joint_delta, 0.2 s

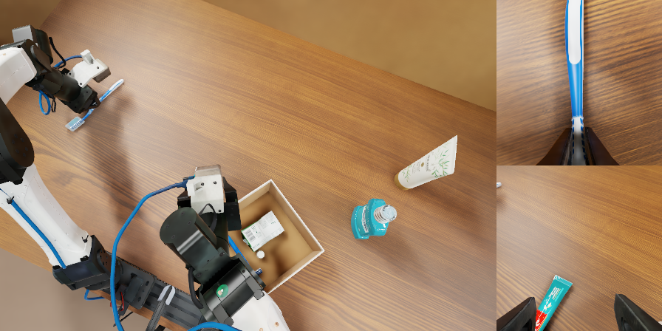R joints 66 88 54 -4 27 20, 245 106 174, 71 44 -56, 54 -84 1, 53. L joints 42 124 88 -46 13 57, 344 511 17, 24 -9 -97, -26 -97 2, 10. Camera 146 -21 778, 26 12 -96, 42 -91 0

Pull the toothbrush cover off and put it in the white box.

R500500500500500500501 L457407503426459398494
